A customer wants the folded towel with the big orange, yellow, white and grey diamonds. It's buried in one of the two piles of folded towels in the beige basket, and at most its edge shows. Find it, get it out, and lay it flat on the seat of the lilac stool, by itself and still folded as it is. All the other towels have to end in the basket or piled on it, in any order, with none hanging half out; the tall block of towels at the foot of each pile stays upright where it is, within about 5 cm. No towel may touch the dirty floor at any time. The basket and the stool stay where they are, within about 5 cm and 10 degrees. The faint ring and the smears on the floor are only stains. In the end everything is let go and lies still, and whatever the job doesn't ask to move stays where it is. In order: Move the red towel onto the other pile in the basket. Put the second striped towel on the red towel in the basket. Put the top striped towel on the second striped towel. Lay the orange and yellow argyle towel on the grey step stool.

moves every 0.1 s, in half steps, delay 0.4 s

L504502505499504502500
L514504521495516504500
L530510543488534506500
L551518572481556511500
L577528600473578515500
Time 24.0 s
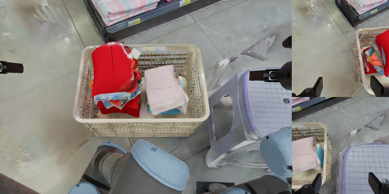C567 R591639325501588547600501497088 L392638334501588548600502495088

L605538626470596520500
L635550646466614524500
L664560661464626528500
L692570667464634530500
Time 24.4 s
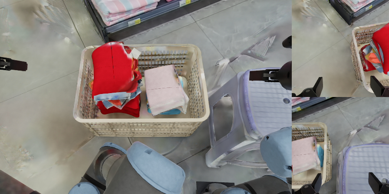C567 R591639325501588547600501497088 L397639340506590542598504479088

L655556629472604524500
L672562624473606525500
L686566615475604523500
L703572610476608525500
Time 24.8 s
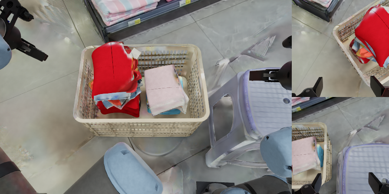C567 R591639325501588547600501497088 L413646358512596524576506436088

L707574601476604525500
L689566582480590523500
L647552558485570516500
L599534536491546511500
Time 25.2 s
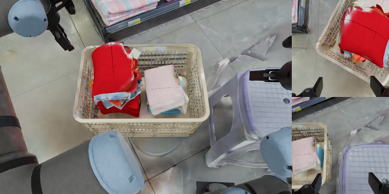C567 R591639325501588547600501497088 L434653373509599508540503408088

L558520519495526506500
L530510510498514503500
L514504505499506502500
L506502502
